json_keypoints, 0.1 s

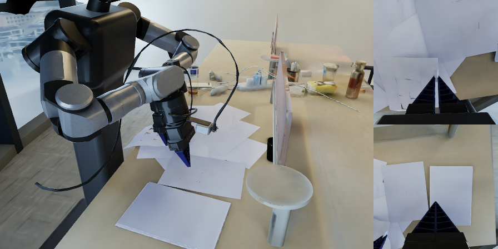R 384 -208 147, 34 -3 -94, -8 -100 0, 0. L 229 31 57, 16 -2 -99, -18 -98 -1, 8. Camera 581 -944 694, -23 85 -47, 96 26 0
{"right": {"points": [343.5, -204.4, 260.3, 384.8, -198.0, 147.3, 383.2, -217.9, 147.4]}, "left": {"points": [210.0, 34.0, 175.6, 226.7, 17.3, 57.1, 231.8, 45.1, 57.3]}}

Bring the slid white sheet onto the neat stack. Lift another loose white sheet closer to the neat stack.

{"right": {"points": [351.4, -199.9, 254.0, 393.6, -181.4, 141.0, 390.1, -225.2, 141.1]}, "left": {"points": [210.0, 34.1, 175.7, 227.5, 21.4, 57.2, 231.1, 41.1, 57.3]}}
